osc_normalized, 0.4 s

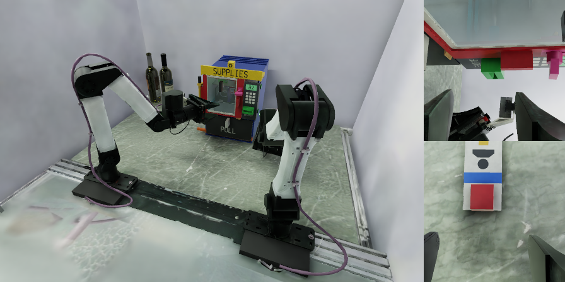R 356 -220 44, 81 -3 -59, -6 -100 -2, 65. L 347 23 192, 91 -40 -7, 1 -14 99, 45. Camera -447 -266 627, 77 29 -58, 35 -94 0

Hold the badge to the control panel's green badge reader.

[-0.003, -0.002, -0.001, 0.000, 0.000, 0.000, -0.52, 0.003, -0.003, 0.007, -0.005, -0.011, 0.007, -0.04]
